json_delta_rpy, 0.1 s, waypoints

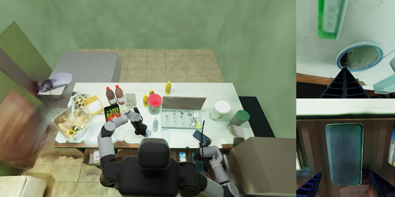R 188 -437 -38, 7 0 -100, 3 -100 0, 87. L 377 55 20, -22 -31 -93, 61 -78 11, 2. Camera -116 -18 1337, 57 3 -82, 3 -100 -2

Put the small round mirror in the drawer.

{"right": {"position": {"x": 0.2, "y": 0.0, "z": 0.2}, "rotation": {"roll": 0.0, "pitch": 0.1, "yaw": -0.1}, "grip": 0.83}, "left": {"position": {"x": -10.0, "y": 3.9, "z": -1.3}, "rotation": {"roll": 0.5, "pitch": 0.9, "yaw": -0.8}, "grip": 0.03}}
